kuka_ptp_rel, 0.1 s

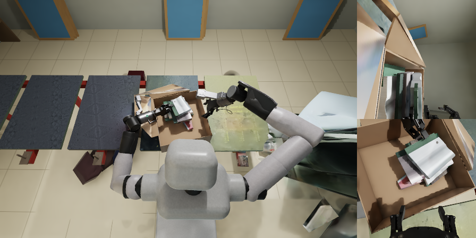R joints 119 49 -116 -101 64 40 44, 450 -92 181, 19 45 -87, 98 -18 12, 70. L joints -11 29 3 -102 -139 45 40, 494 107 133, 53 -81 -24, 10 -22 97, 22. Camera -112 46 1099, 48 1 -88, 1 -100 -1

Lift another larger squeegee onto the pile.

R: GRIP(70.4)
L: PTP_REL {A1 0.18, A2 0.05, A3 -0.06, A4 0.00, A5 0.68, A6 0.22, A7 -0.24}
L: GRIP(42.1)
